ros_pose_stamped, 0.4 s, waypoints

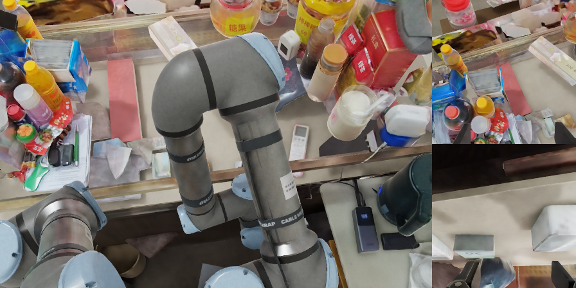R 434 -245 51, 84 9 -54, -10 100 0, 76. L 379 290 675, 48 -3 -88, -1 -100 2, 87. Camera -52 -211 1303, 39 7 -92, 19 -98 0
right_pose: {position: {x: 0.4336, y: -0.2447, z: 0.0512}, orientation: {x: -0.043, y: 0.875, z: 0.025, w: 0.481}}
right_gripper: {position: 0.0757}
left_pose: {position: {x: 0.3794, y: 0.2903, z: 0.6746}, orientation: {x: 0.968, y: -0.002, z: 0.249, w: 0.013}}
left_gripper: {position: 0.0871}

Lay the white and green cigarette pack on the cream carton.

right_pose: {position: {x: 0.4609, y: -0.2964, z: 0.0481}, orientation: {x: -0.039, y: 0.878, z: 0.023, w: 0.476}}
right_gripper: {position: 0.0763}
